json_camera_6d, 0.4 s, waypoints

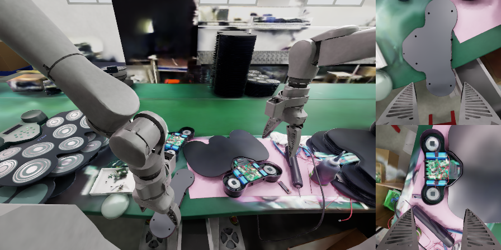R 356 79 605, 3 86 50, -35 -46 81, 119. L -86 285 477, -1 79 61, 93 23 -28, 110. Base. Camera 558, 1 -81 -59
{"right": {"position": [0.356, 0.079, 0.605], "rotation": [-0.937, 0.199, -0.288, -0.349, -0.464, 0.814], "gripper": 0.119}, "left": {"position": [-0.086, 0.285, 0.477], "rotation": [0.358, -0.569, 0.740, 0.933, 0.226, -0.278], "gripper": 0.110}, "base": [0.000, 0.000, 0.000]}

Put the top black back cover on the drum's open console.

{"right": {"position": [0.356, 0.080, 0.605], "rotation": [-0.937, 0.197, -0.287, -0.347, -0.465, 0.814], "gripper": 0.119}, "left": {"position": [-0.086, 0.301, 0.486], "rotation": [0.358, -0.568, 0.741, 0.934, 0.226, -0.278], "gripper": 0.110}, "base": [0.000, 0.000, 0.000]}
